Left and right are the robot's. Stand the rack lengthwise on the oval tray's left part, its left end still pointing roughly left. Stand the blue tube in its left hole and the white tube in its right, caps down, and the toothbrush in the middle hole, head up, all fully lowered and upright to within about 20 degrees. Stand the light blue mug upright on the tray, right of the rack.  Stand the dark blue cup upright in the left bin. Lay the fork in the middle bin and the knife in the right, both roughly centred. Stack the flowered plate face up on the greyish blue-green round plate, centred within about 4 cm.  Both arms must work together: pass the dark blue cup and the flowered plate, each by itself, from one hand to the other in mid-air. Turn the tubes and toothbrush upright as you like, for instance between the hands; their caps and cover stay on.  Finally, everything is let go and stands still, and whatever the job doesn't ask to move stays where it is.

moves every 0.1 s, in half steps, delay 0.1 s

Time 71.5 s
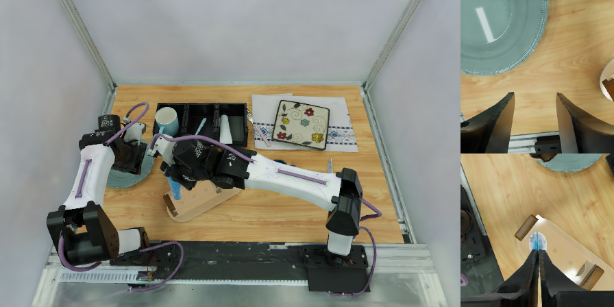C560 R457680333424558530535499594000 L416709352497593537597512480043

R491548514497502489500
R490552514495502488500
R491552514495502488500
R490554514495502488500
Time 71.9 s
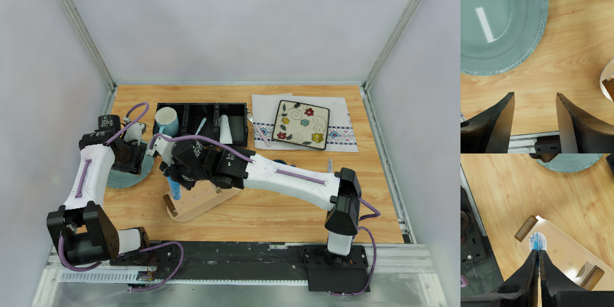C560 R456681333425559529535499594000 L416709352497593537597512480043

R491552514497502489500
R491550514497502489500
R491550514497502489500
R490550514497502489500
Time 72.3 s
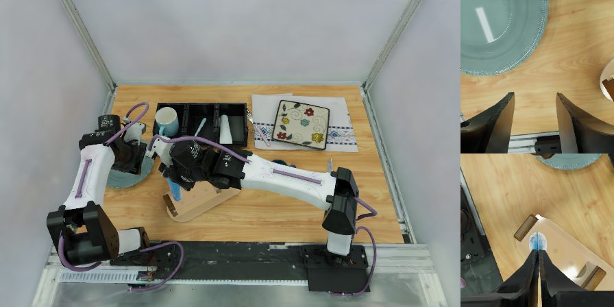C560 R456683333426560529535498594000 L416709352497593537597512480043

R490550514497502489500
R490550514497502491500
R491552514495502488500
R490552512495502488500
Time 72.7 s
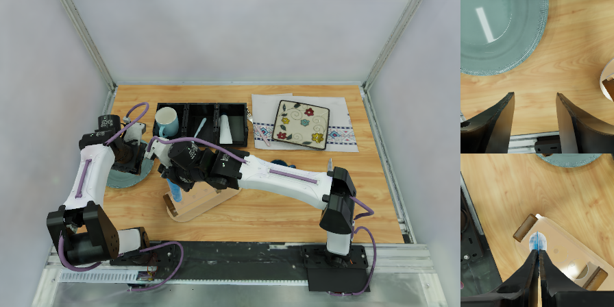C560 R455685333426561529535498594000 L416709352497593537597512480043

R490556512495502488500
R492558512495502488500
R492558512495502488500
R492564512496502486500
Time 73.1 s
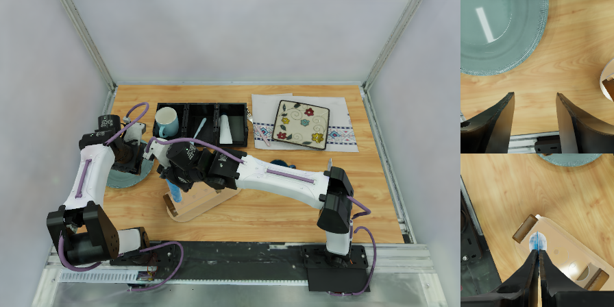C560 R455686333427562529535498594000 L416709352497593537597512480043

R490566512496500486500
R492572512495500484500
R495578511493502483500
R495584511493502481500
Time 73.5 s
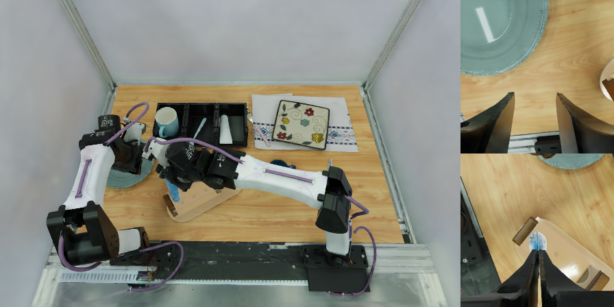C560 R453686334426561529535498594000 L416709352497593537597512480043

R497590510494502479500
R497594510492502479500
R500500500500500500500
R500500500
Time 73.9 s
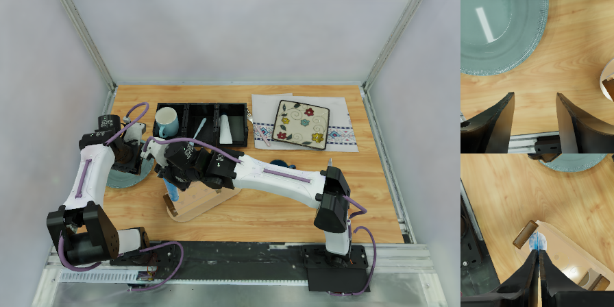C560 R452686334426561529535498594000 L416709352497593537597512480043

hold
R501504502
R505496504500500500500
R510488503501502502500
R516488503
R522492505
R525500506499502498500
R525514508497504495500
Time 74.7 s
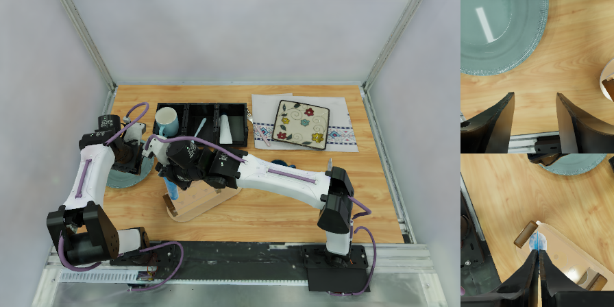C560 R454682334424558530535499594000 L416709352497593537597512480043

R521522506498504493500
R519528506498502493500
R519526506498502493500
R515522507498502493500
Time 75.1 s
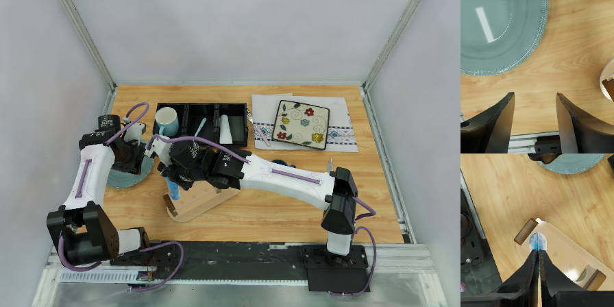C560 R455683333425559529535499594000 L416709352497593537597512480043

R512518508497502495500
R510518507
R510518507
R510518507
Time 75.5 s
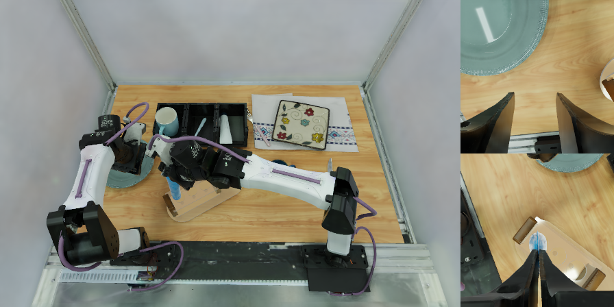C560 R456683334425559530536499593000 L416709352497593537597512480043

R508516502
R504510499
R502506499
hold
